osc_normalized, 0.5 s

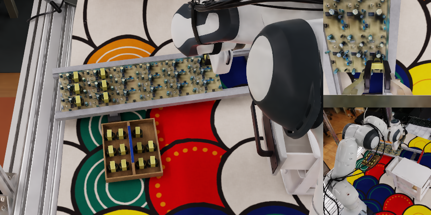R 672 53 70, 11 2 -99, 98 15 11, 18. Camera -7 207 892, 54 -3 -84, -2 -100 2

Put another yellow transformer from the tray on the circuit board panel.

[-0.019, 0.005, 0.097, 0.000, 0.000, 0.000, 0.46]
